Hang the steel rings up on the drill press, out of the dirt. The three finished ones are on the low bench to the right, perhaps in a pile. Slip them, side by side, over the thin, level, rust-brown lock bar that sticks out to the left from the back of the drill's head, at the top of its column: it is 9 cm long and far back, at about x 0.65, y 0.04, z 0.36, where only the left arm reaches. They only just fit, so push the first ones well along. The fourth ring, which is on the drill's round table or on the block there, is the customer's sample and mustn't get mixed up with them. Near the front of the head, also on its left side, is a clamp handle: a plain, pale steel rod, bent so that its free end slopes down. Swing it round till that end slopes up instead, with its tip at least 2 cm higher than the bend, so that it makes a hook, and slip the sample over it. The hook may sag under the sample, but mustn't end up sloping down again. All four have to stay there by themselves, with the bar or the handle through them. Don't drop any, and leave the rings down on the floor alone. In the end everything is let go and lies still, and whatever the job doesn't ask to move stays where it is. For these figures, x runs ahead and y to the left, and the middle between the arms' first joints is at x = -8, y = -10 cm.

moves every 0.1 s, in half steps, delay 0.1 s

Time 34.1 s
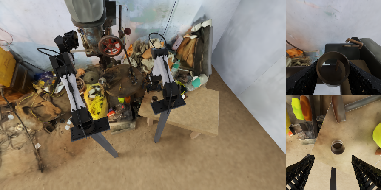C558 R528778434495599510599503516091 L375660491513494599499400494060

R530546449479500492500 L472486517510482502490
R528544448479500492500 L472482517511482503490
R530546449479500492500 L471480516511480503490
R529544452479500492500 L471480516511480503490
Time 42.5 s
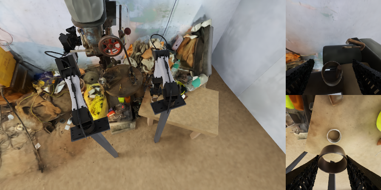C558 R532779424500600499599500513062 L377660497508490599502401490093

R448430528525500515490 L461496478
R446430530526502517490 L474482462500502500500
R444426524527504518490 L487478447499510499500
R437412517529504520490 L498478432496516498500
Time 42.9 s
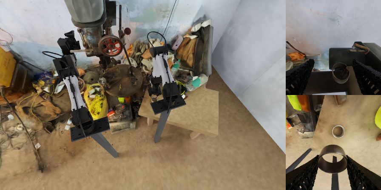C558 R528770419498600503599502512062 L372669493506498600498400498093

R442428523525502518490 L497444446507516502500
R442430525523502520490 L502430442511518503500
R441426524524504521490 L510436434508522503500
R437412511526504523490 L520456420501526499500
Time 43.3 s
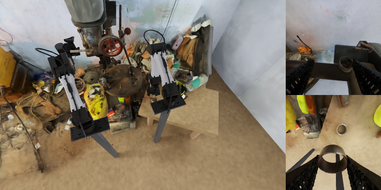C558 R523761414494600508599505511062 L373674484512505599494400506093

R443428514523502520490 L514452438504522502500
R438430515523502520490 L513458437504524502500
R435426518524502521490 L518464430501526501500
R429414508526502523490 L524474416497530500500
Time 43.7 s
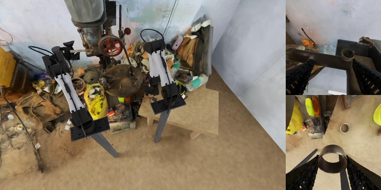C558 R518752409490599513599508510062 L375677474522511597490401513093

R440430514523502522490 L516466437503524503500
R437434517523502522490 L517468436501524504500
R433432515523504522490 L523476430497526503500
R423420507526502525490 L534488415493530501500
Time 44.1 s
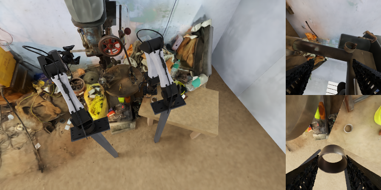C558 R513743405486597517599512509062 L378679464532514593489402519093

R433434515523500522490 L523484436496524501500
R434436516523502522490 L525488435494524500500
R428434516524502524490 L532496428490524498500
R419424509527502524490 L543502413485528495500
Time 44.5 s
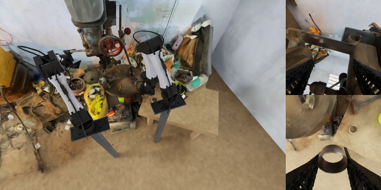C558 R506735402480595522598518511062 L382681454542518589490404525093

R430438515524500524490 L529492434490522498500
R430440520524504524490 L532492434490524498500
R427438520526504525490 L541498426489524497500
R411428515530500527490 L550506409483528493500
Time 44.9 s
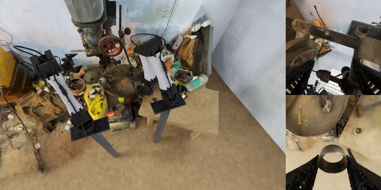C558 R499729398474593527596523513062 L386683445550524583492406532093

R423438519526500525490 L539500427488522492500
R420440521527502527490 L540498428488522492500
R414438521528502528490 L549500420486524491500
R397428520532498533490 L560502408483526491500
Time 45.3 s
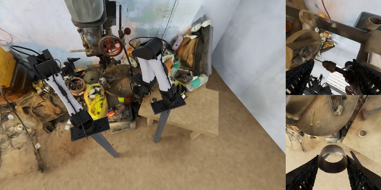C558 R492724396469590532595527516062 L391686436558530576494409540093

R408434524528500531490 L548494425488522489500
R401432530529500535490 L551494422488522489500
R389430533531500537490 L555494418486522488500
R367422531535496541490 L564494407484524488500
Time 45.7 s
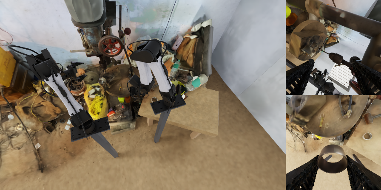C558 R484720394464586537593530521062 L398690427565535567499412548093

R381428532531496540490 L552486423486518488500
R382430531531498540490 L556486422485518486500
R384434527531496540490 L559488419485518486500
R370432523532494541490 L567492410479520486500
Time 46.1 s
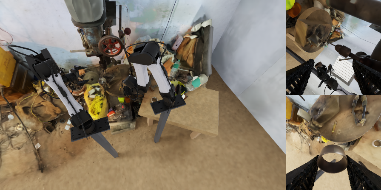C558 R472715395454578543589537527062 L404692417572538558502415553093

R386436522528494540490 L556490425484516488500
R386430522529496541490 L558490424482516489500
R386430520529496541490 L561490421481518491500
R379428515531494540490 L562492420479518489500
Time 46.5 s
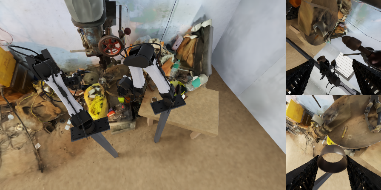C558 R461713395446570547584542534062 L411694408577540550504419558093

R389428514528494540490 L557490429481516491500
R401428516528494537490 L554488438482516489500
R414434515525494534490 L550484444483514491500
R420436513522494531490 L545482448483512491500
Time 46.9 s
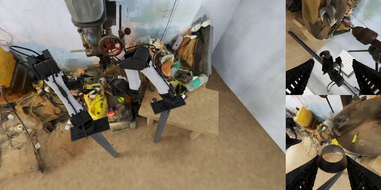C558 R451710395439561550579547539062 L417696400580542542508422562093

R423436510522494531490 L542482451483510491500
R427436509521494529490 L539480457485508489500
R433438509520496528490 L535478461485508489500
R437440508518496526490 L533478462485506489500
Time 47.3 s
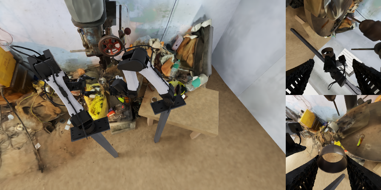C558 R446709396436557551577548542062 L420697396582543538510424564093

R437440508520496528490 L533478462485506489500
R436440507518496526490 L533478462485506489500
R442442507518496526490 L530478468488506489500
R447442507516496526490 L526476472488504489500
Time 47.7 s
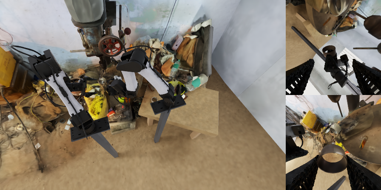C558 R443708396434554552575549544062 L421697394583544535512425566093

R454444506514496525490 L524474473488504489500
R456446505513496523490 L523474474488502489500
R456446505513496523490 L523474474488502489500
R457446506513498523490 L523474474488502489500
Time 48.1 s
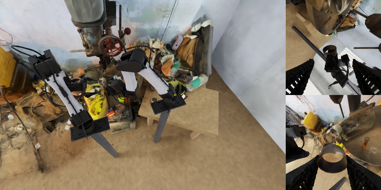C558 R442707396433553553575549545062 L422697393583544535512426566093

R459450505512498522490 L519478480489502491500
R469458504509498519490 L515484484492502491500
R481470503506500513490 L511490488492500491500
R490482504505500509490 L508494490495500494500
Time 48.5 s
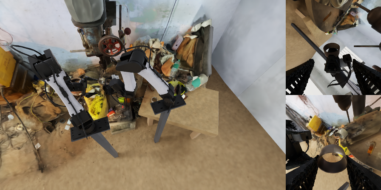C558 R437703397429546554571552548062 L424695391584543532511427567093

R496490501 L504496496
R497496500
hold
hold
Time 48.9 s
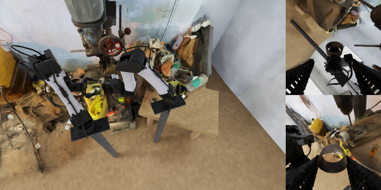C558 R436701397428543555569553549062 L425694390585542531510429569093

hold
hold
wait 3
L503500506
L507502507
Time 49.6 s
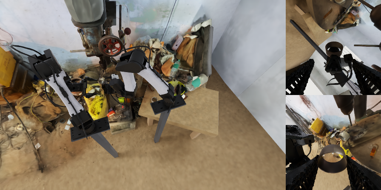C558 R436701397428542555569553549062 L425694390585542531510428569093

L518508511
L526512517
L536518524504498502500
L536520534507498505500
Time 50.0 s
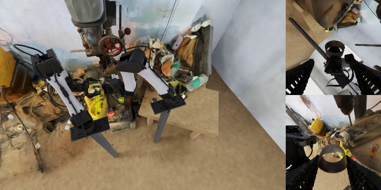C558 R436701397428542555569553549062 L429695390586541529510429570093

L522516534507496505500
L517514536507494505500
L512514535508492503500
L515514532508494503500
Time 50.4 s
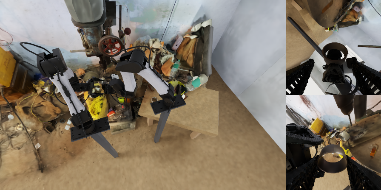C558 R436701397428542555569553549062 L435697392586541528511429570093

L510510529508496503500
L504508529508494503500
L503508527508494503500
L507508523506496503500
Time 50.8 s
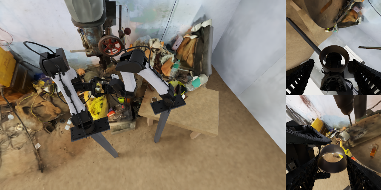C558 R436701397428542555569553549062 L438699394586542529511429569093

L509506525506496503500
L504504523507496502500
L503506521507496502500
L502504523508496503500
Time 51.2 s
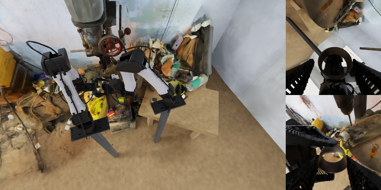C558 R436701397428542555569553549062 L440700394586542529511429570093

L500504521508496503500
L499502517507496502500
L495500518507496502500
L493500517507496502500
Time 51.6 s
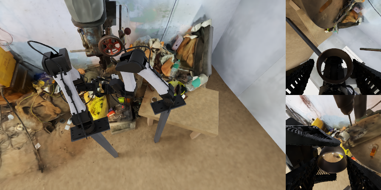C558 R436701397428542555569553549062 L441701395586542530511429570093

L493500517507498502500
L495500515507498502500
L495500512506498503500
L495500512
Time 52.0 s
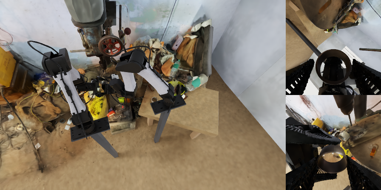C558 R436701397428542555569553549062 L441701396586542531510428569093

L497500508
L498500504
hold
hold
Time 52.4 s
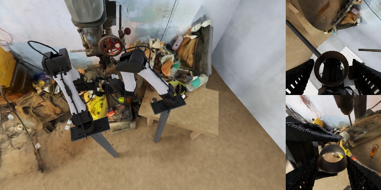C558 R436701397428542555569553549062 L440701397585542532510427568093

hold
L500500500500500500460
L500500500500500500460
L500500500500500500460
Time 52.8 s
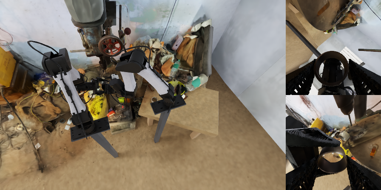C558 R436701397428542555569553549062 L440701397585542532510427568068

R500504497 L500498500501500499460
R500504497 L501498501501500499460
R500504497 L501498501501500499460
R500504497497498500521
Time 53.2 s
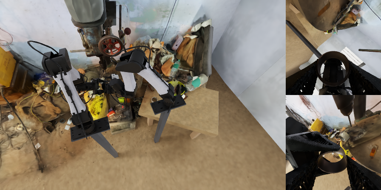C558 R436700397428542556569553549062 L440701397585542532511428568062

R500504497497498500521
R501504499499500499519
hold
R503502500
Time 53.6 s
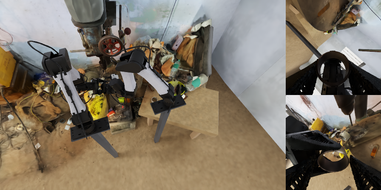C558 R436700397427542554568554550081 L440701397585542532511427568062

R503502500
R507500499 L497500500
R509498498 L496502501
R518492490 L488506508
R528486483 L480510513
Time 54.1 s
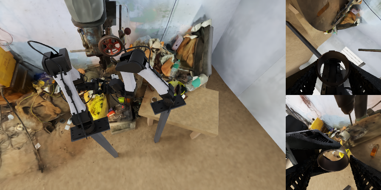C558 R436701396428543554568553550081 L440701397585542532511427567062

R544478474 L466516525
R551460473 L459524526497498500490
R564452485499506499500 L443516530501490499490
R578456500496510493500 L433504533506482500490
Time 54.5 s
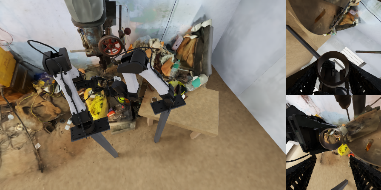C558 R442701391428547552570551550081 L436701403584542534512424564062

R569468511496512493500 L442498528504484499490
R578488518494512484505 L440492538508482500490
R591504529491512475505 L438484551514478501490
R605508532486512470500 L429478559518474502490
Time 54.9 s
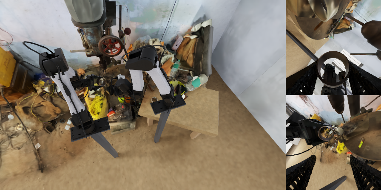C558 R452697391432551552573550547084 L429700407581541542507422563062

R605510529485510468500 L422470565522472504490
R605518521483506467500 L417464567524472505490
R608530513482504462500 L419458568527472506490
R610540511484502461507 L416454571529470509490
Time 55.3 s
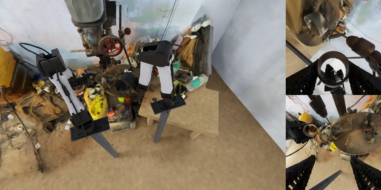C558 R465696397442562553582544537085 L421698414575538554499419558062

R606546510482500462507 L411448575532470509490
R599546508485498465500 L414448569531470510490
R592552506483496469500 L412448569531470510490
R585552507486496472500 L409448572531468510490
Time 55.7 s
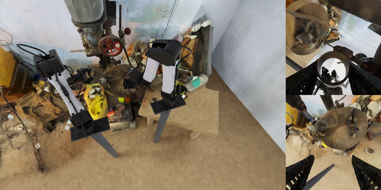C558 R479702401455574550589534530091 L412693423567532567494413549062

R575552508486496475500 L412454569529468511490
R573564504486494475500 L404456573529466514490
R572572502484494477500 L398460578528462516490
R565566506487494482500 L397468577528460516490
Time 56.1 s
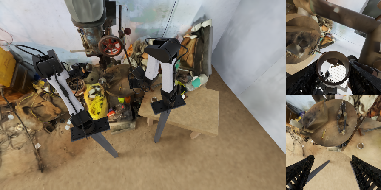C558 R490710405466583545593525525091 L404685431560524576490408537062

R552560515492494488500 L396468575526458514490
R538554525496494493500 L396466575528456516490
R530554530497492494500 L396462575528456516490
R522552539500492497500 L394458577529456517490
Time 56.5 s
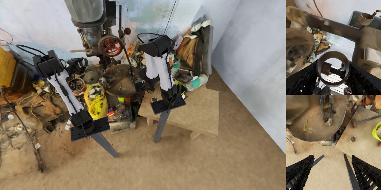C558 R502723405477590536596516521091 L396681440550518584488405528062

R519554542501492499500 L396456575529454517490
R524560538501494499500 L397454574530454516490
R525564534500494497500 L403452574530454516490
R525566534500494497500 L407450576530454516490
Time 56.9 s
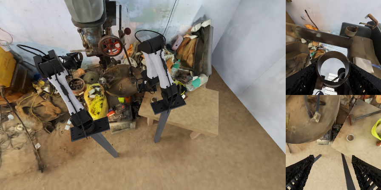C558 R508734409481593532597514519091 L387675449539512591489402517062

R525566537500494497500 L408446575530452516490
R517542528501494499500 L428456557525460513490
R520544522499494499500 L436456558525462513490
R523552520497494497500 L437454562525462513490
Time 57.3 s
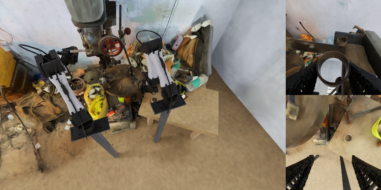C558 R512745414484594530598511518091 L379670458527505596491401508062

R531570523495496494500 L433448572528458516490
R528550513496496496500 L439456555523464514490
R526550508493496495500 L445462552521466511490
R531558507492496494500 L445468555519466509490
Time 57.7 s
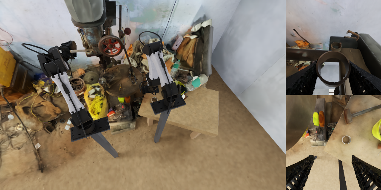C558 R516754419486595529598510517091 L376664466520499598495400500062

R541578506488496492500 L443468565519464509490
R534558493486496494500 L451480550515468508490
R535556488483496491500 L458486549512472505490
R535562488482496492500 L459490550510474505490
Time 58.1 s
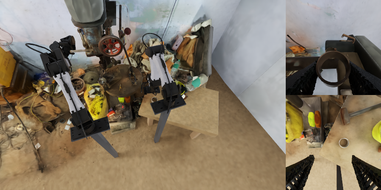C558 R520764424488595529598508516091 L375659474514493599499400493062

R543580491481496491500 L457488560510474505490
R539562484482498492500 L462494545510474505490
R539560478481498491500 L469498547507478505490
R537562478481496491500 L472504547506480503490
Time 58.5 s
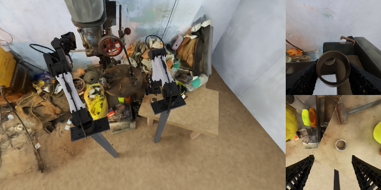C558 R524774428491596526599506515091 L375656481512491599500400491062

R539570484481498491500 L470502551506480503490
R538558479481498491500 L472504541506480503490
R535548473481498491500 L473504535506480503490
R530540470482498492500 L472504531506480503490
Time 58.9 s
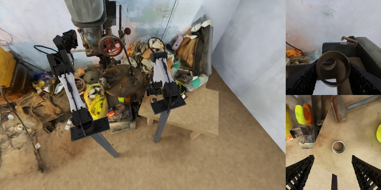C558 R527783430493597523599504515091 L376656487513491599499400491062

R528538469482498492500 L467504529507480505490
R530534468482498492500 L466504525507480505490
R528530469485498492500 L466504522507480505490
R526526469485498492500 L468502518507480505490
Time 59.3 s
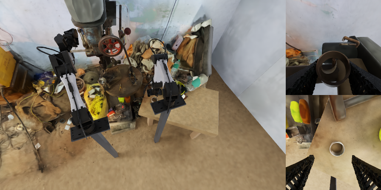C558 R529787431493598520599504515091 L377656491514492599499400492062

R524524467485500492500 L468500518507480505490
R524524470485500492500 L469500520507480505490
R524524470486500491500 L469500520510480505490
R523520469488500492500 L468502515510480505490
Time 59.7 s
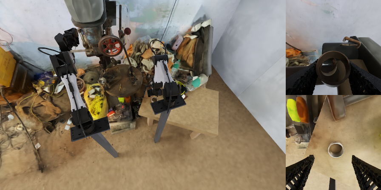C558 R530790432494598519599503515091 L377656492514492599499400492062

R522514464486498494500 L467504511508480503490
R520510466486498494500 L466504507507478505490
R519510467489498494500 L466498507510478505490
R516508470489500494500 L466496507510478505490
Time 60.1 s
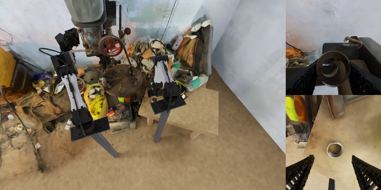C558 R531791432495598518599502515091 L377657493514493599499400493062

R516508470489500494500 L470496506510482505490
R516508472490500495500 L476492503508484506490
R512506478492500497500 L482484500508488506490
R508504485 L489478499510492505490
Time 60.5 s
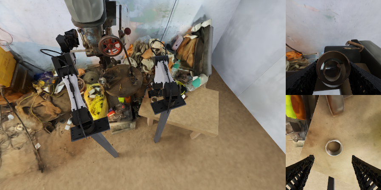C558 R532792429497599515599501515091 L374659494508493599500400493062

R502500493 L494480500508498503490
L499486499
L501496499
L501506499
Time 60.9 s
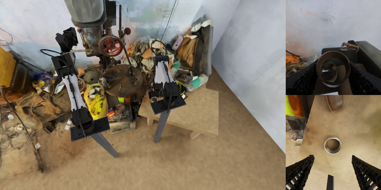C558 R533792428498599513599500515091 L373656494505488599502401488062

L501510499
L501510499
L501510499
L501510499
L501508499
L501508499
L500508500
L500508500
L500508500
L500508500
L500508500
L500508500
L500508500
L500506500
L500504500
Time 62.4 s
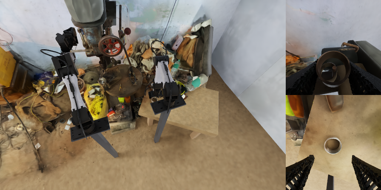C558 R533792428498599513599500515092 L373656494505488599502401488062

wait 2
R500502503 L503504500
R500504503 L506504503
R499510501 L511506506
R499516501 L515508511497502500490
R498526504 L525510515496504498490
R499536501 L533508522496504498490
R500538494 L543496523500506500490
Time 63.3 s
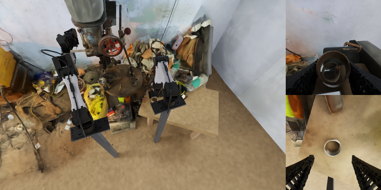C558 R533794430497599515599500515092 L374659495506490599501400490062

R501538489 L546482524501506501490
R501536489497498500500 L543474521504506502490
R499534493 L539472519504506502490
R500532494 L536476516504504502490
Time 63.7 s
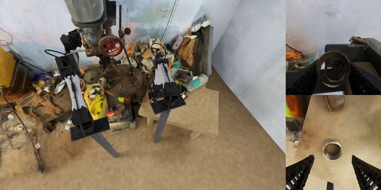C558 R533799430497599515599500515092 L380661497509492599500400492062

R500532494 L543480515504506502490
R500532494 L553480517504508502490
R499530493 L560482519504508502490
R500524492 L560482519504510502490
